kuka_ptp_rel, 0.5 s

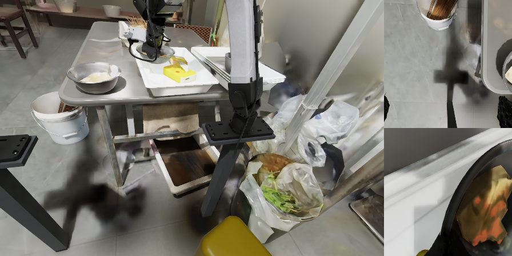R joints 31 113 77 -23 13 -47, 429 -92 72, 55 6 -84, 81 -29 51, 3. L joints 13 77 98 -85 6 10, 271 358 312, 45 0 -90, 2 -100 1, 94. Camera -334 -31 342, 71 -28 -64, -26 -96 13

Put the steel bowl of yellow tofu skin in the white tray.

R: PTP_REL {A1 0.00, A2 0.80, A3 -0.89, A4 1.61, A5 -0.02, A6 0.01}
R: GRIP(0.4)
L: GRIP(94.0)
